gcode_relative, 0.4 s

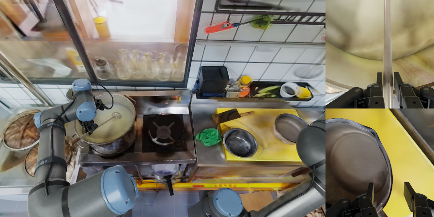R 368 -977 140, 19 23 -95, -62 -72 -30, 45. L 347 390 236, -25 16 -95, -53 -85 0, 19. Camera -88 -2 1091, 57 -2 -82, -1 -100 1

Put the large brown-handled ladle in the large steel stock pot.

T2 G91 G1 X9.6 Y-5.2 Z-18.5 A-0.2 B0.3 C0.0 S0.1
